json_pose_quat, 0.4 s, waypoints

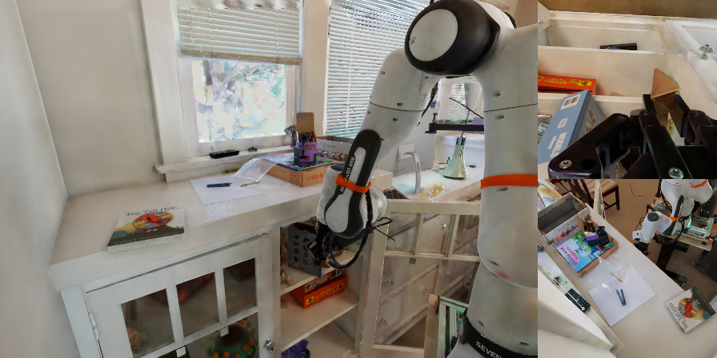R 424 -167 184, 19 -9 -98, 36 93 -2, 22. Camera 129 540 697, 55 -78 -29, -82 -57 -2
{"arm": {"position": [0.424, -0.167, 0.184], "rotation": [0.104, 0.182, 0.977, -0.028], "gripper": 0.022}}

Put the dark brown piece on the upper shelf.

{"arm": {"position": [0.463, -0.189, 0.064], "rotation": [0.172, 0.188, 0.966, -0.042], "gripper": 0.000}}
